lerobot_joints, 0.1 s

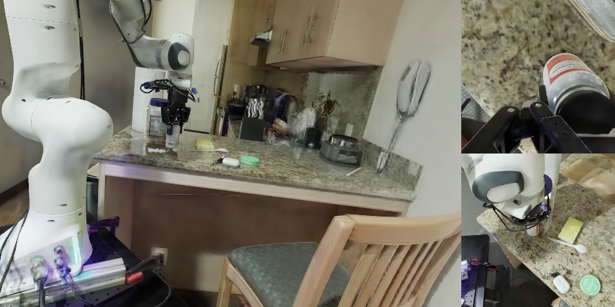R joints 17 -8 4 -132 0 124 100, 459 177 74, 0 -1 -100, 99 16 0, 51. Camera -219 -652 319, 75 60 -27, 65 -74 16
{"j1.pos": 17.5, "j2.pos": -7.6, "j3.pos": 3.7, "j4.pos": -131.7, "j5.pos": -0.1, "j6.pos": 124.1, "j7.pos": 100.2, "grip.pos": 58}

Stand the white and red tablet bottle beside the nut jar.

{"j1.pos": 17.6, "j2.pos": -6.8, "j3.pos": 3.9, "j4.pos": -132.1, "j5.pos": 0.4, "j6.pos": 125.5, "j7.pos": 100.8, "grip.pos": 12}
